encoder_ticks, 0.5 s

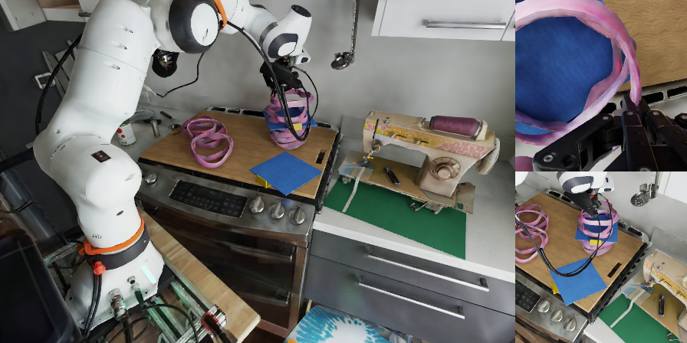R joints 6 35 0 -79 29 123 -29, 759 172 260, 15 42 -90, -38 86 34, 6. Camera -78 -518 646, 59 56 -59, 68 -73 -2
2117,2448,2051,1152,2380,3452,1713,6

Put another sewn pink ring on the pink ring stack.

2105,2453,2072,1112,2410,3507,1678,0
